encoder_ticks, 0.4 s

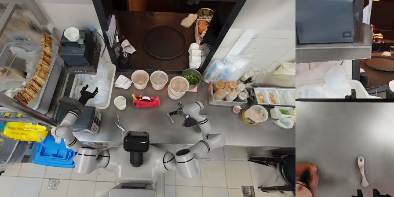R joints 28 81 -89 -104 -112 -99 16, 342 -232 69, 20 23 -95, -33 93 16, 25. L joints -7 -113 35 122 111 82 -150, 429 323 264, 94 -26 -23, -26 -97 2, 62. Camera -35 -42 1185, 40 0 -92, 3 -100 2
2369,2973,1032,869,777,916,2235,25,1966,759,2450,3439,3316,2982,341,62

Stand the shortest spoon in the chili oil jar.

2555,3010,924,1045,751,864,2212,25,1966,759,2450,3439,3316,2982,341,62
